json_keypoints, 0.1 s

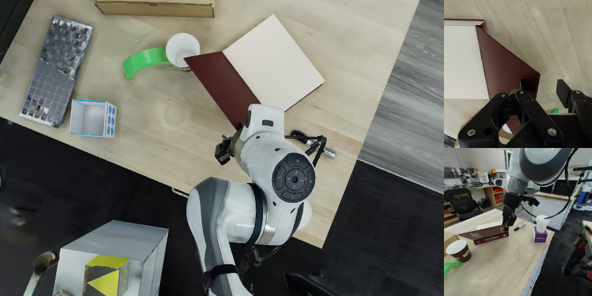R 623 304 185, 22 26 -94, -76 65 0, 44. Camera 552 320 1026, 4 1 -100, 21 -98 0
{"arm": {"points": [596.6, 273.2, 298.1, 647.1, 283.2, 185.0, 598.1, 325.1, 185.2]}}

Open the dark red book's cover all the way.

{"arm": {"points": [578.4, 300.7, 269.4, 619.1, 298.4, 152.1, 570.5, 340.1, 151.9]}}
